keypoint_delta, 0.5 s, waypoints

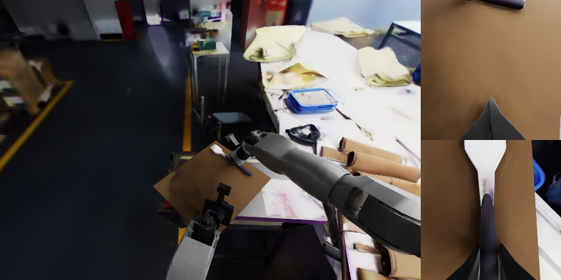R 109 725 612, -29 91 31, 75 1 66, 19. L 53 728 408, 35 57 75, 91 0 -42, 0. Base. Camera 742, 0 69 72, 100 0 0

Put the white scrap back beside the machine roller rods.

R496494495502502499509500505 L498510498499505496500506497 B500500500
